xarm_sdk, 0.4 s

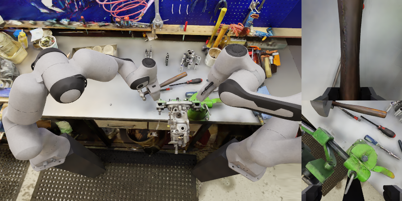R 226 -285 320, 0 3 -100, 71 -70 -2, 78. L 364 5 65, 0 -1 -100, -87 -50 1, 24. Camera -218 -17 1077, 45 1 -89, 3 -100 1
right.set_servo_cartesian([225.6, -284.7, 320.3, -178.6, -1.4, 45.5])
right.set_gripper_position(846)
left.set_servo_cartesian([364.0, 4.7, 65.3, 179.7, -0.5, -60.2])
left.set_gripper_position(260)

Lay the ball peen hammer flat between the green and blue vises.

left.set_servo_cartesian([365.7, 7.8, 72.1, 180.1, 0.0, -60.4])
left.set_gripper_position(0)
